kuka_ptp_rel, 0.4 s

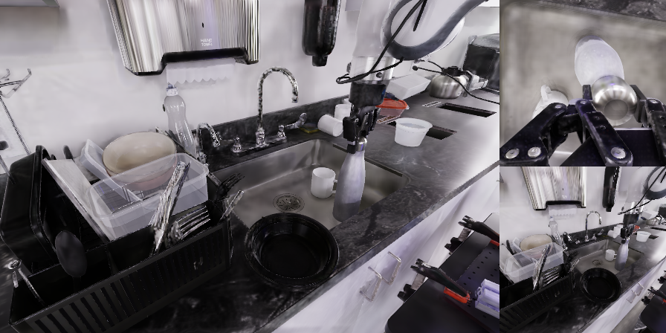R joints 10 -9 7 -143 3 133 6, 429 133 129, -2 1 -100, -13 99 1, 41. Camera 101 666 405, 73 -46 -50, -54 -84 -3

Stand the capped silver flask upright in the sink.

PTP_REL {A1 -0.04, A2 1.47, A3 0.15, A4 -0.95, A5 -0.34, A6 2.58, A7 0.34}
GRIP(1.2)
